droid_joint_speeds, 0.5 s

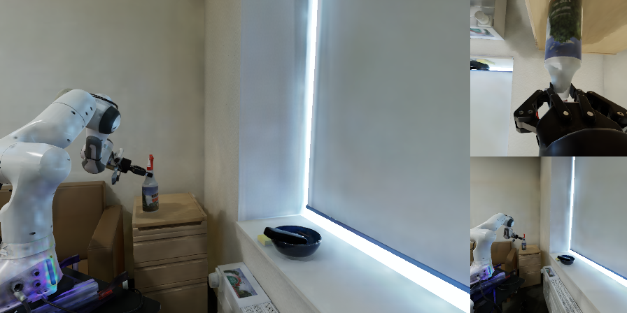R joints 13 52 32 -83 -98 99 123, 731 265 237, 67 -62 -40, 68 73 -1, 43. Camera -391 -813 538, 89 45 -13, 45 -89 1

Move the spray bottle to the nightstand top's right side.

[-0.11, 0.03, -0.10, 0.11, -0.04, 0.21, -0.09, 0.96]
